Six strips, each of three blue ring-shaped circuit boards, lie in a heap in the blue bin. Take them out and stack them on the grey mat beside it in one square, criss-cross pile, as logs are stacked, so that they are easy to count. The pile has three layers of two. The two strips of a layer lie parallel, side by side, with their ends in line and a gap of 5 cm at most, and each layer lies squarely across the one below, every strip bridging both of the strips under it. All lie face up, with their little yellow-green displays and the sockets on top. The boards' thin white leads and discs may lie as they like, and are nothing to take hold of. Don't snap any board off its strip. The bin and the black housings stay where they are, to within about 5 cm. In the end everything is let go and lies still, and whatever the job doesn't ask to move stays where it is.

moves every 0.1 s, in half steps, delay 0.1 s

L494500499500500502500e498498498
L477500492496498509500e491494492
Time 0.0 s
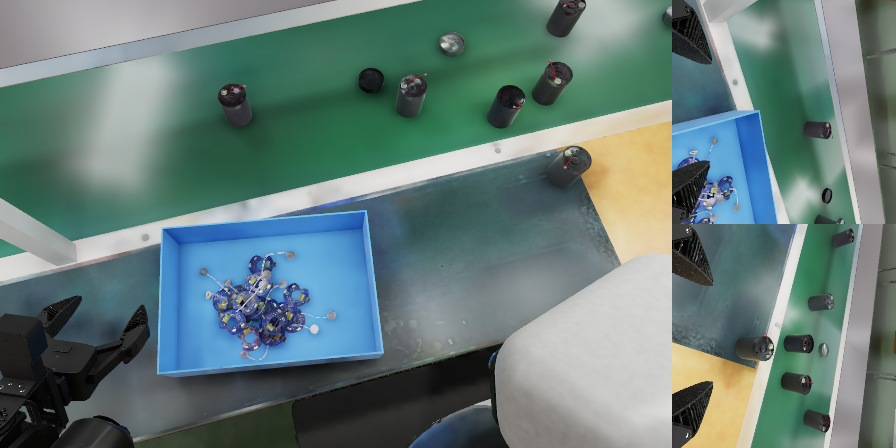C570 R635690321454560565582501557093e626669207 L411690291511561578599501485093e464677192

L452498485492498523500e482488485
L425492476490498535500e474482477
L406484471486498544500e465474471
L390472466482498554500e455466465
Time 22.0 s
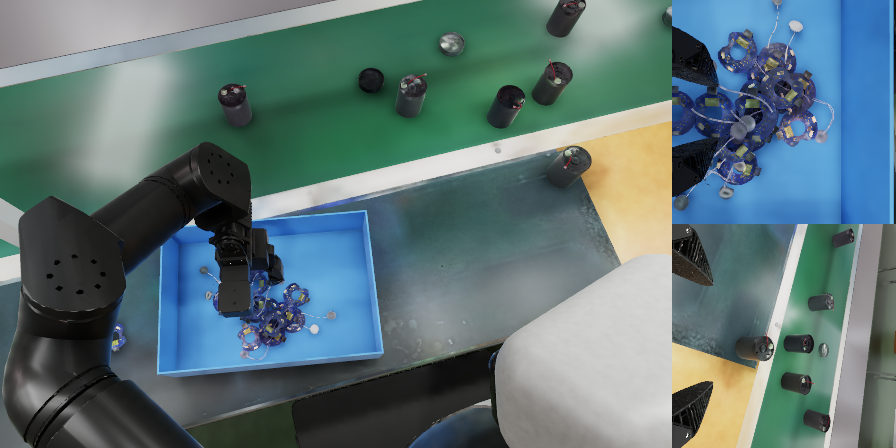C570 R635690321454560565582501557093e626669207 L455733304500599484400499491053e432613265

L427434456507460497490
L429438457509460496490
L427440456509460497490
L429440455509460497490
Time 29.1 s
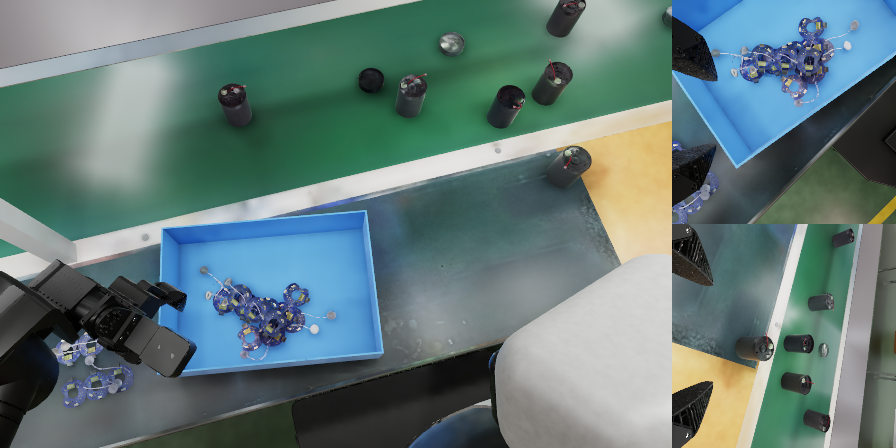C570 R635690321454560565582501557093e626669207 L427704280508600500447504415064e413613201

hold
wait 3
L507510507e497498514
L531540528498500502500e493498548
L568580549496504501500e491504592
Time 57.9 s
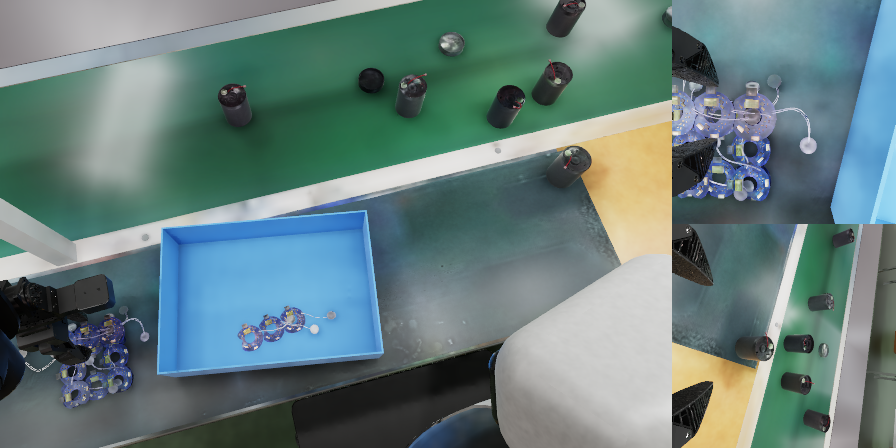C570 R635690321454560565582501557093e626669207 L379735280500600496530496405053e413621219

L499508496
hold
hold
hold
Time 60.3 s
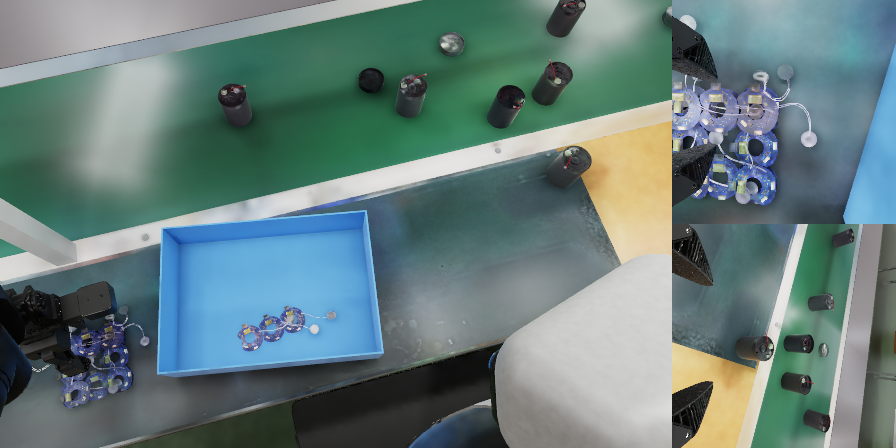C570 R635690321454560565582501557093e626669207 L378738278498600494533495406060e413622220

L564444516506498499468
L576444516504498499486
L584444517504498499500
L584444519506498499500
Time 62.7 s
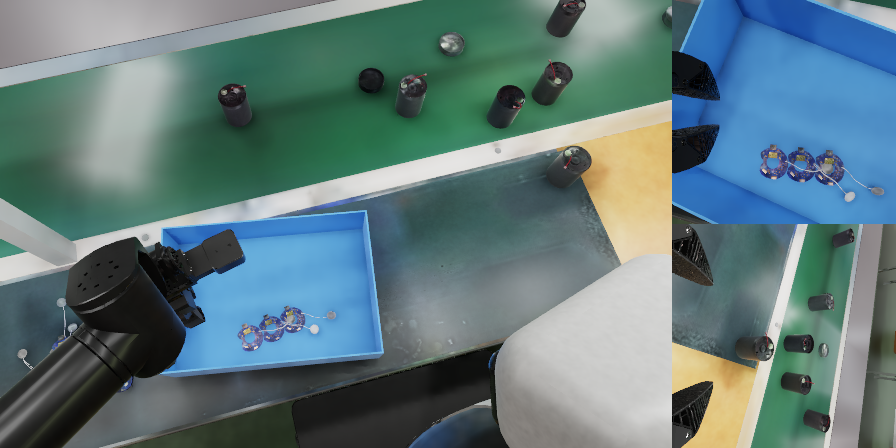C570 R635690321454560565582501557093e626669207 L436719292502600504545503411024e413618221

L604566497496502501500e524542580
L595560483493504503500e528542572
L582548476493506505500e528538560
L561534479495508505500e524530545
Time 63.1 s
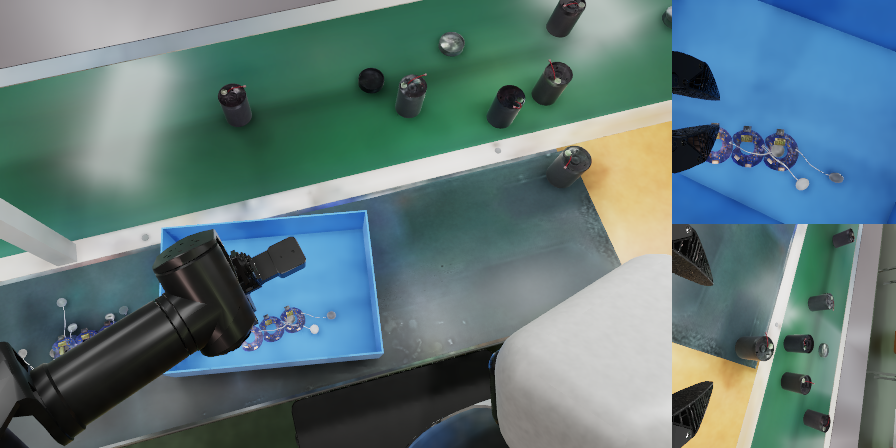C570 R635690321454560565582501557093e626669207 L455732291500600502544501410024e417626236

L539520485498506502500e516520525
L516510493e506508509
L501504496
hold
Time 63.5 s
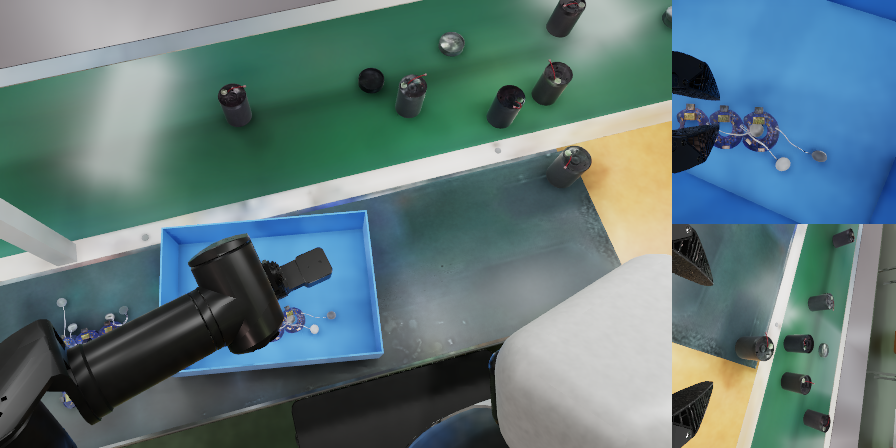C570 R635690321454560565582501557093e626669207 L462735289499600500541501409024e420630241

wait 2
L500510500
L500518500
L499524496498500500500
L499524496
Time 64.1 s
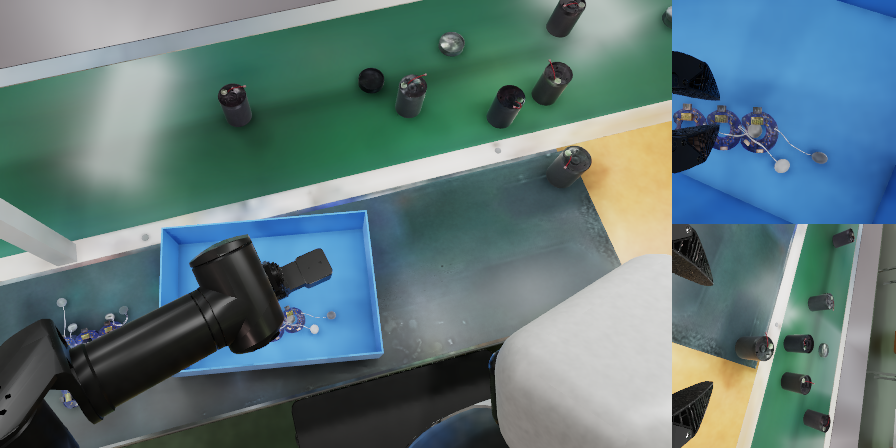C570 R635690321454560565582501557093e626669207 L462737289499600500541501409024e420630241

L498522498
L500522498
L500516500
L500510498
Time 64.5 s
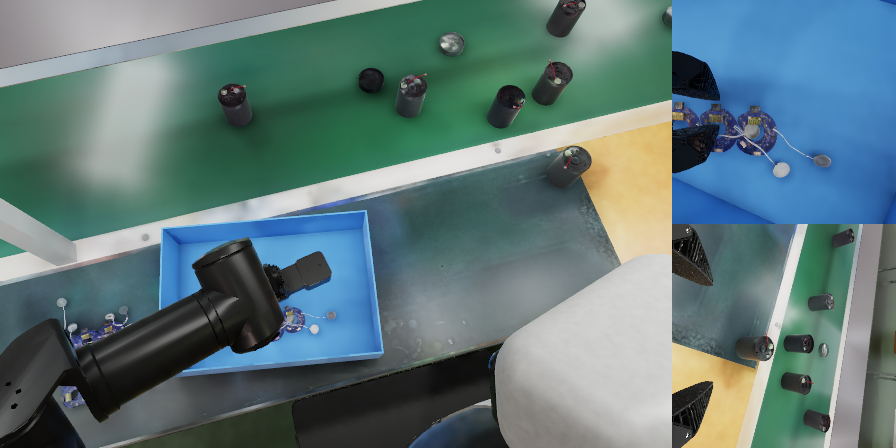C570 R635690321454560565582501557093e626669207 L461741289499600500542500409024e421632242

L500504500
Le499492506
L500502500500502500483e499492506
L500502500500502500483
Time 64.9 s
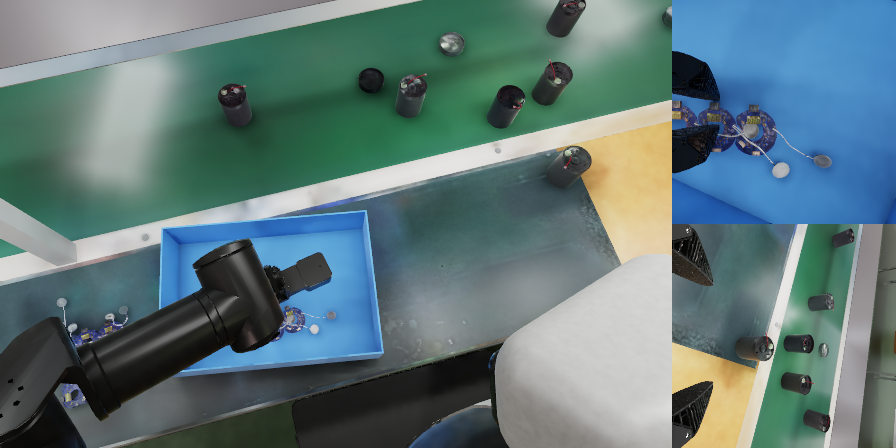C570 R635690321454560565582501557093e626669207 L461742289500600499541500409022e421632242

L498502502500500500488
L498502502500500500489
L500502502500500500489
hold
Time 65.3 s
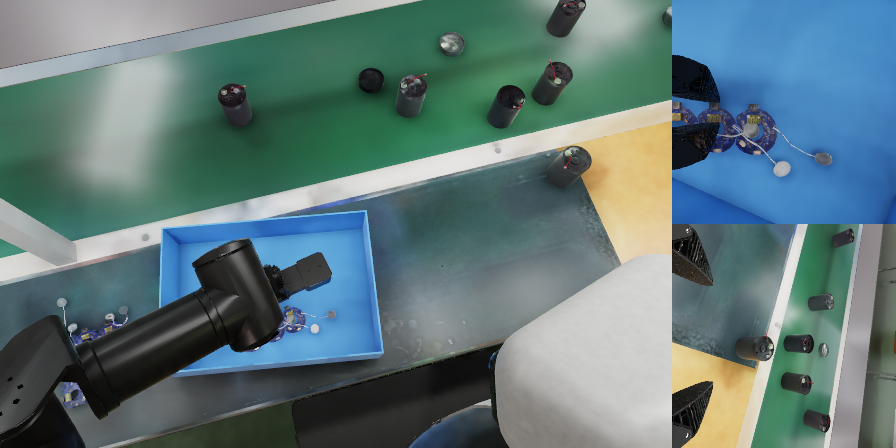C570 R635690321454560565582501557093e626669207 L462742289500600499541499409019e421631242

L498496500
L498488500
L498468500
L498452500
L482422499502502500490
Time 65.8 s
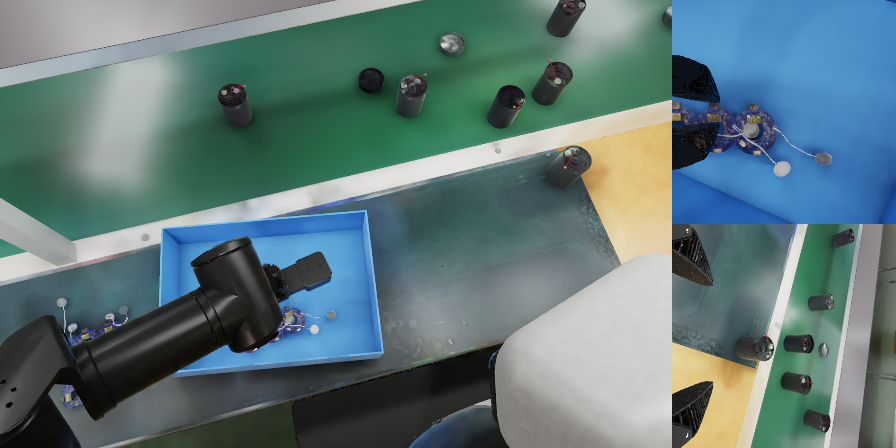C570 R635690321454560565582501557093e626669207 L461738288500600499541499409019e420629241

L465400494
L433404488502504500490
L416416481
L404430468502502502490
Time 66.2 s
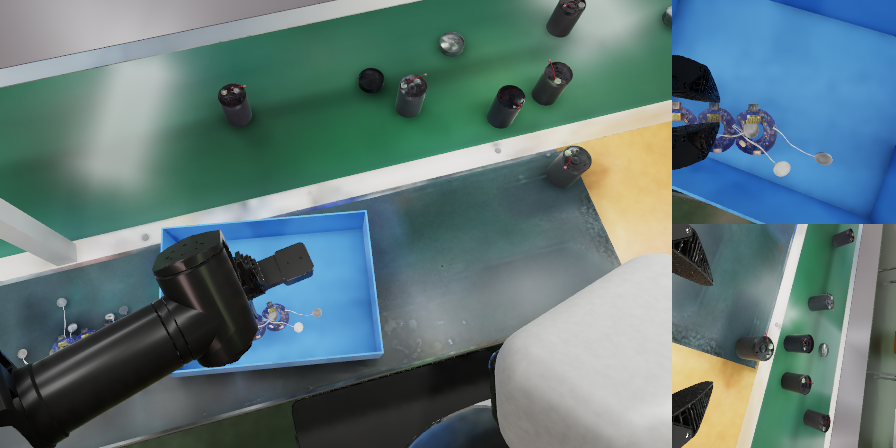C570 R635690321454560565582501557093e626669207 L453720287500600499538499408019e415618232

L406434469502504502490
L407438465
L404438466500502500490
L402438468
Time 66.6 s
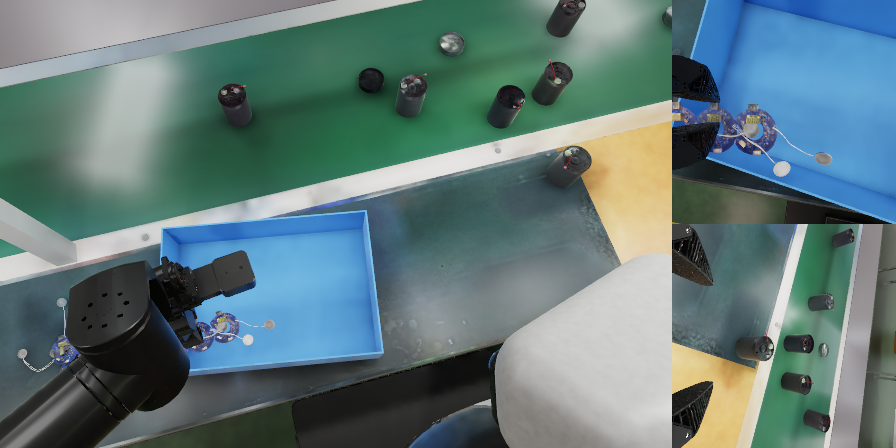C570 R635690321454560565582501557093e626669207 L434706280499600499534499406019e412613209

L400436470502500500490
L415444478
L428454483502500500490
L461476493
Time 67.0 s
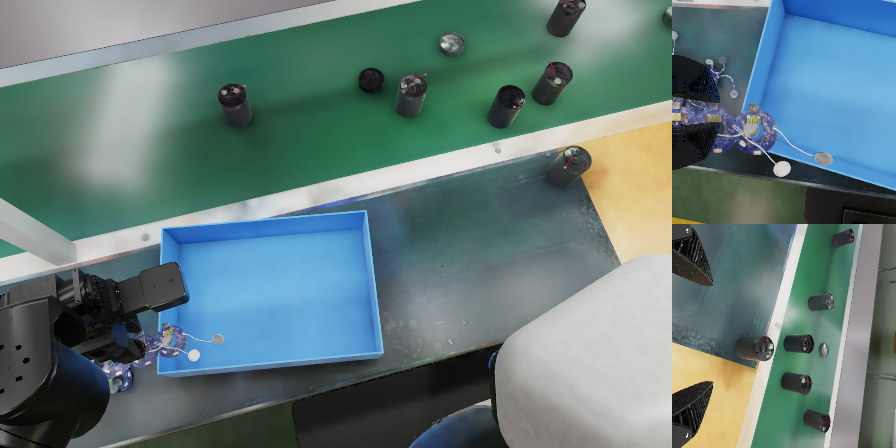C570 R635690321454560565582501557093e626669207 L418695274500600499532499405019e415613193

L480490498
hold
hold
hold
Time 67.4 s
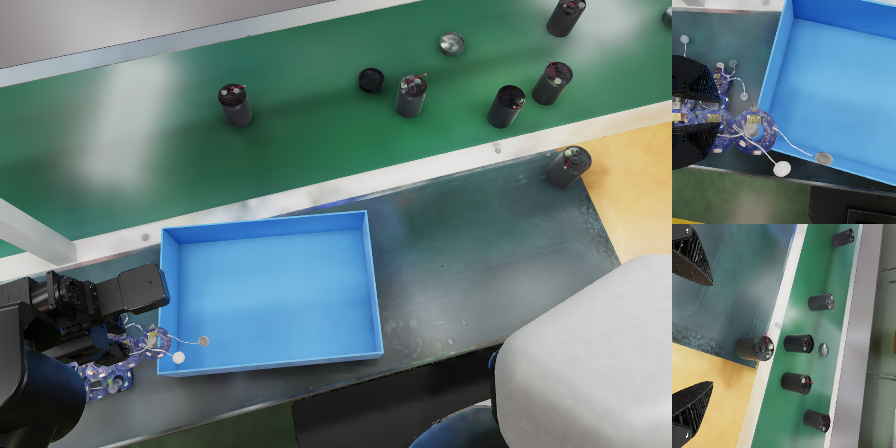C570 R635690321454560565582501557093e626669207 L414693274500600499532499405019e415614191

hold
L492506501e500500502
L477526502e497498508
L459556501498502500490e495496515
L446580496e493496525
L433600488e493498529
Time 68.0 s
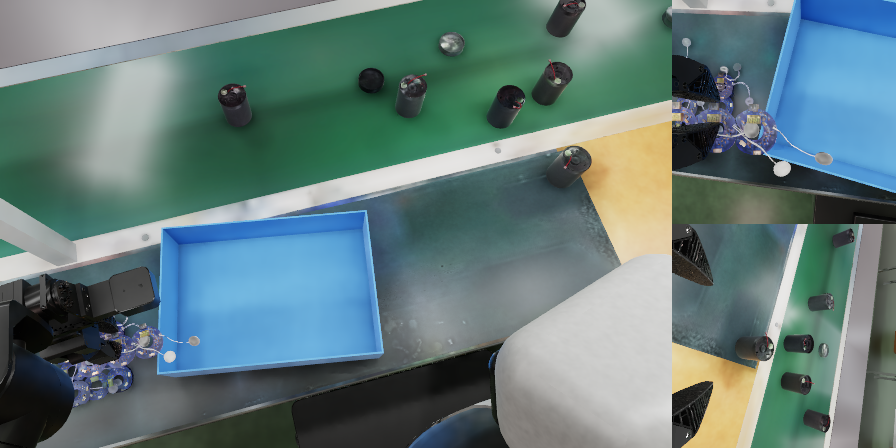C570 R635690321454560565582501557093e626669207 L408700275500600500531500405019e415613192

L427610477e492500533
L425612466e492504533
L426606458498500500490e494508533
L433594455e495510530
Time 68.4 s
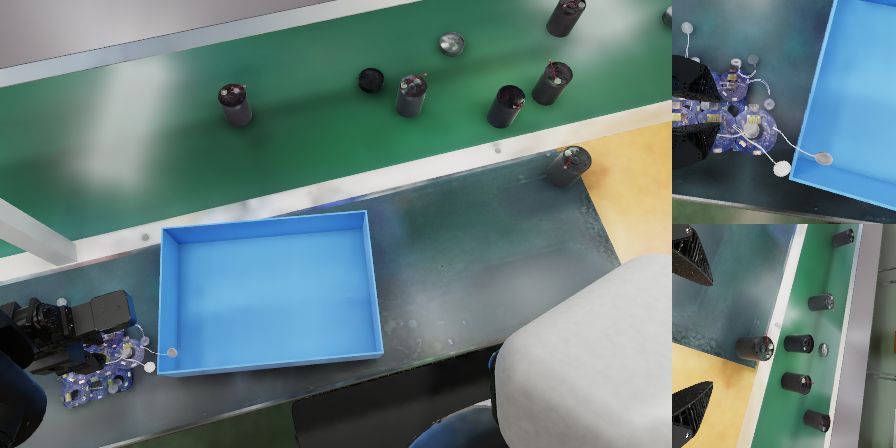C570 R635690321454560565582501557093e626669207 L393720272500600501530501405019e413613198

L443578453498498502490e495510526
L458558464500500502490e498510520
L476536475e498506512
L490516488e499504506
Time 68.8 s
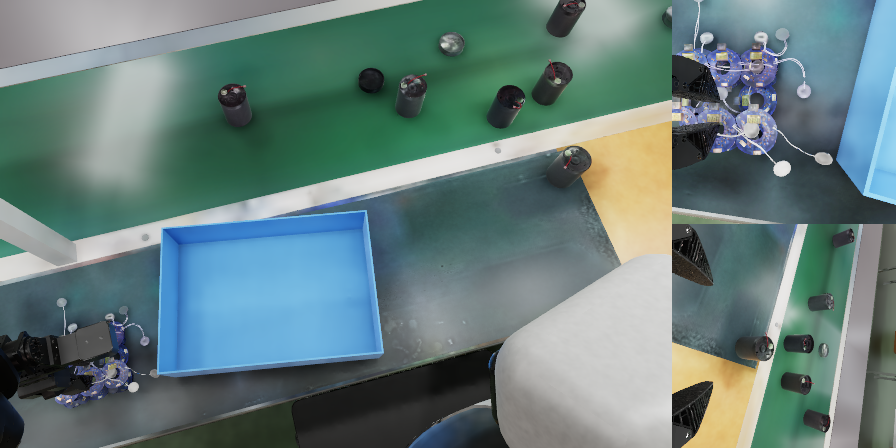C570 R635690321454560565582501557093e626669207 L383734265499600501530501405019e413615202

L500506498
L504502503
L504502503
L504502503
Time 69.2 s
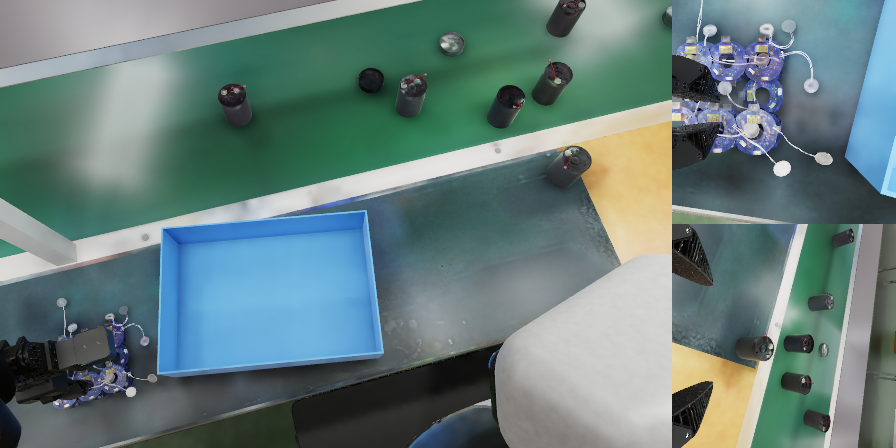C570 R635690321454560565582501557093e626669207 L382735264499600501530501405019e413615203

hold
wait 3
L500510500
L500518500
L498518498
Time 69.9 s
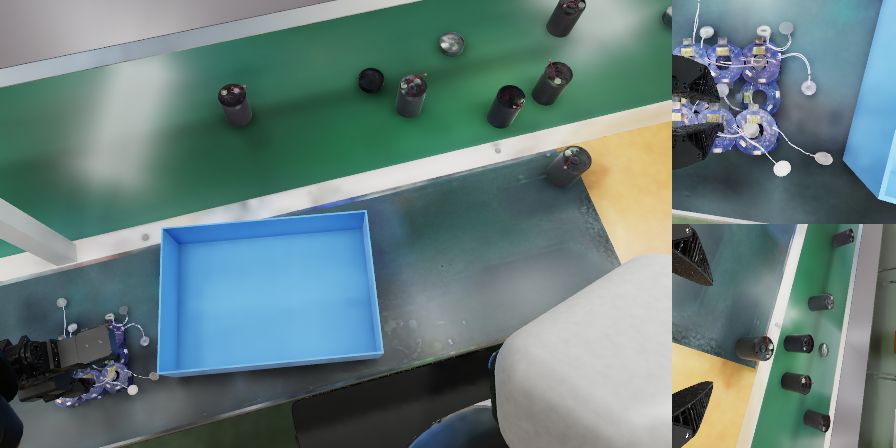C570 R635690321454560565582501557093e626669207 L382736265499600501530502405020e413616204

L499516496
L501510496
L501508496
L500504498498500500514
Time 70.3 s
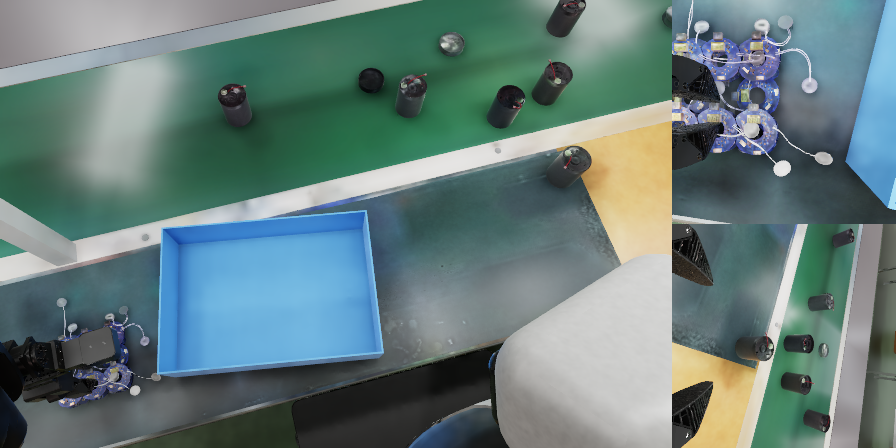C570 R635690321454560565582501557093e626669207 L382738264499600501530501405020e412616206

L500502498498500500505
hold
hold
hold
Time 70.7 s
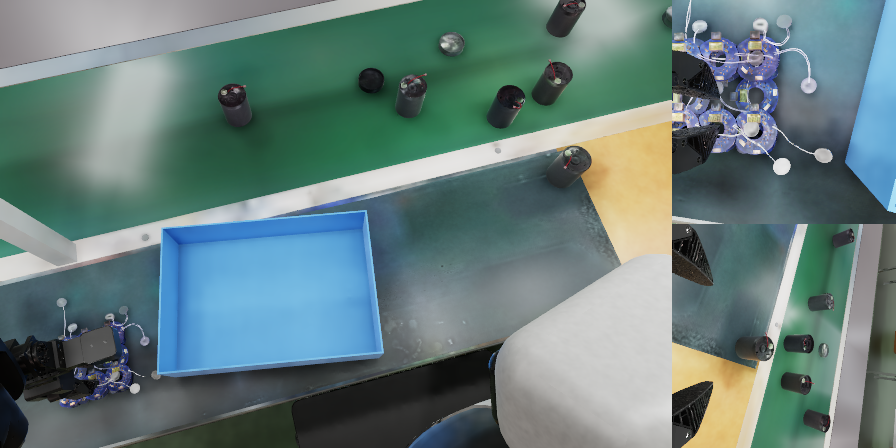C570 R635690321454560565582501557093e626669207 L382739265499600501530501405025e412616206

hold
L498490498
L500480500
L498454502502500500540
L497432504502500500540
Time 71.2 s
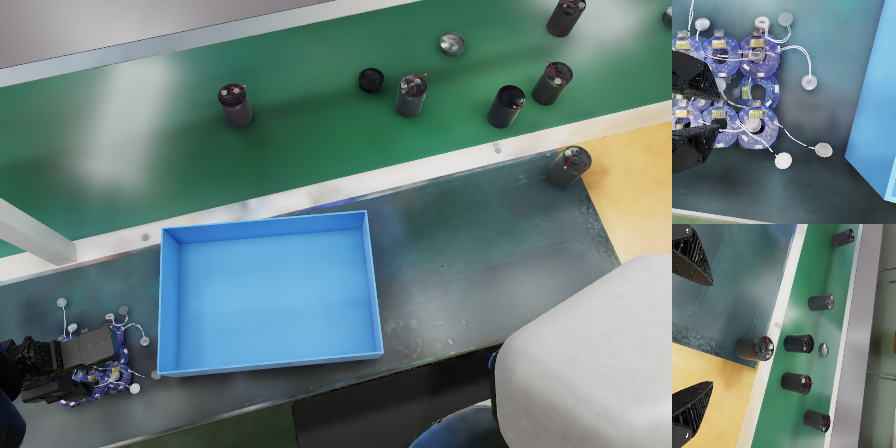C570 R635690321454560565582501557093e626669207 L383736263500600499530499405028e413616204

L495408505504498501531
L498392510504500501513
L496404509
L496424511
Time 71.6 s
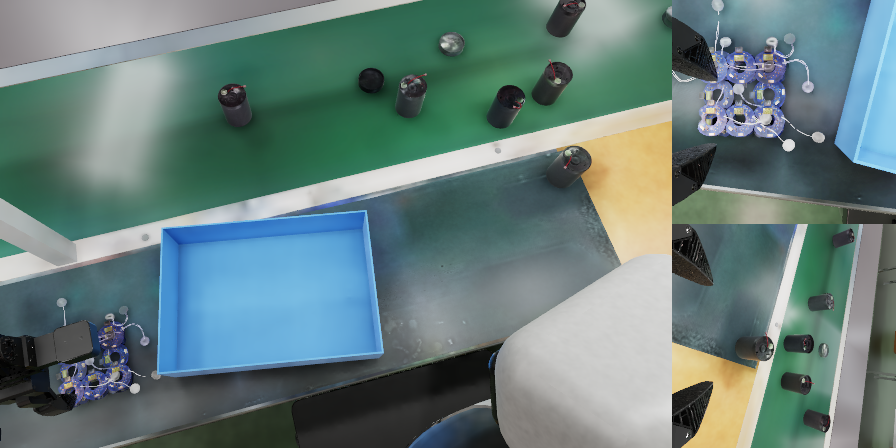C570 R635690321454560565582501557093e626669207 L383719263500600499530499405063e414613195

L497458506
L497484506
hold
hold
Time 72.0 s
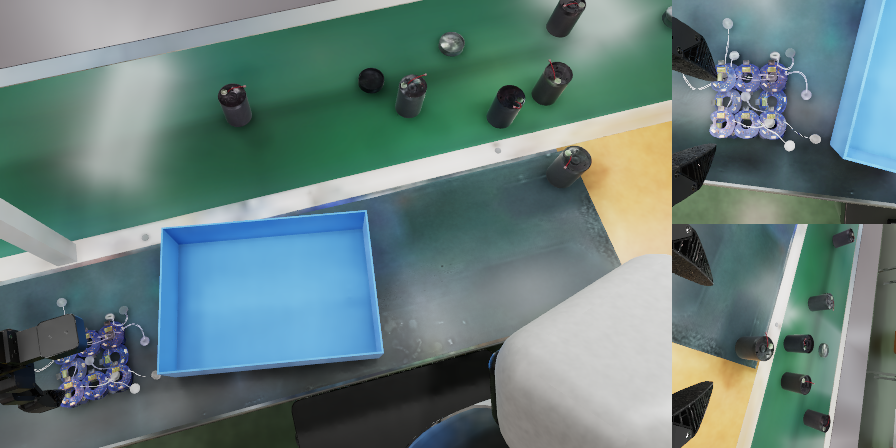C570 R635690321454560565582501557093e626669207 L383712264500600500530500405064e415612191

hold
hold
hold
hold
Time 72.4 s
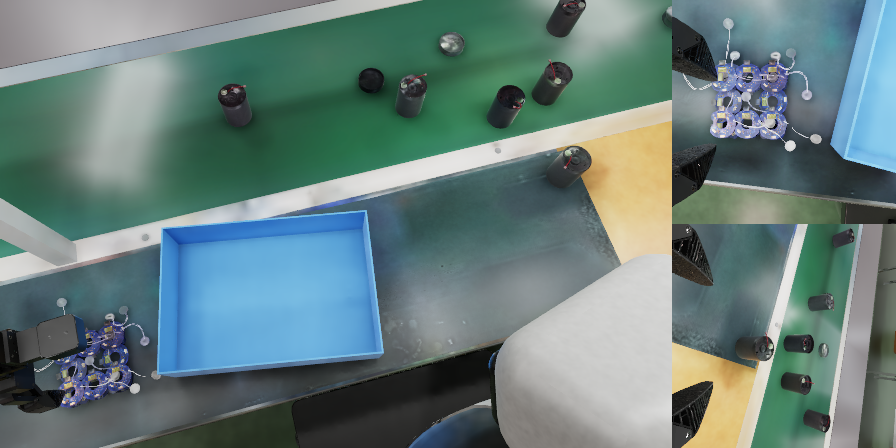C570 R635690321454560565582501557093e626669207 L382712264500600500530501405064e415612191

hold
hold
hold
hold
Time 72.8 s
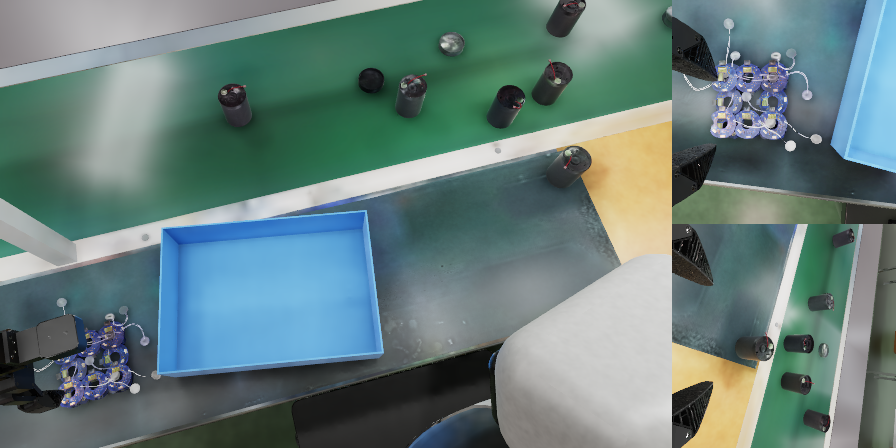C570 R635690321454560565582501557093e626669207 L382712264500600501530501405064e415612191

hold
hold
hold
hold
